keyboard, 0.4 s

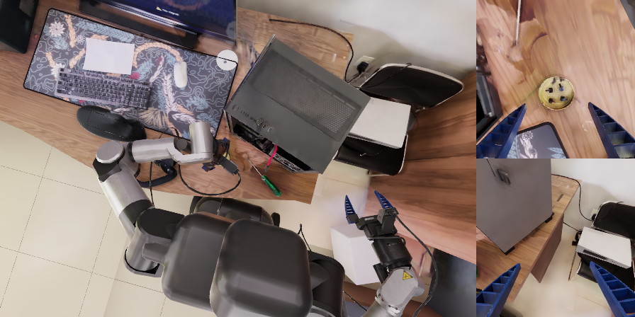R 454 874 -91, -12 58 81, 99 -2 17, 102. L -76 1014 62, 14 98 -11, -60 0 -80, 90. Camera 1076, 0 100 6, 100 0 0

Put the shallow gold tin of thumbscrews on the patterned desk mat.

L> d1 f37 s1 x1
